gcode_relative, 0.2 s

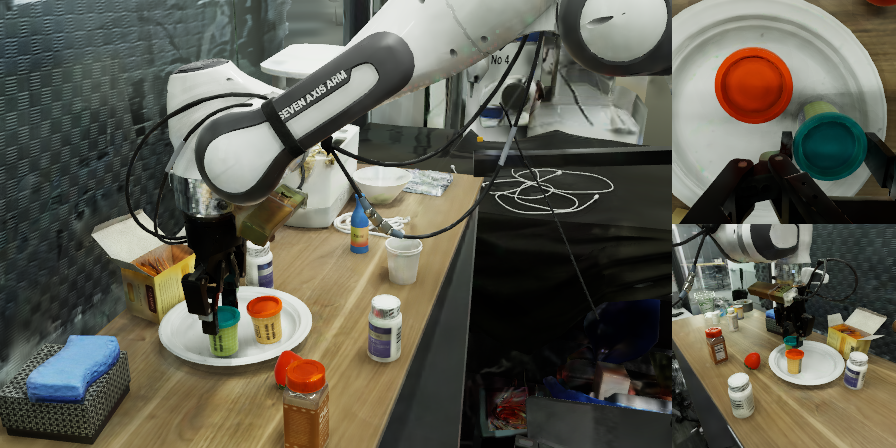R 641 -46 60, -1 0 -100, 7 100 0, 51. Camera 286 742 569, 22 -89 -40, -97 -24 0

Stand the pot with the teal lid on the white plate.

G91 G1 X0.0 Y0.0 Z0.0 A0.0 B0.0 C0.0 S11.1
